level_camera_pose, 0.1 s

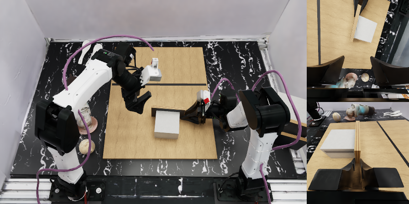R 130 920 488, -99 12 9, 9 0 100, 13. L -51 792 478, 59 81 -6, 19 -21 -96, 90. Camera 953, 0 86 51, 100 0 0
R533730372401512509509500600013 L487698369559581494519479404090

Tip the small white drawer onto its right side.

R533730372401512509509500600000 L491701376552585499506495400089
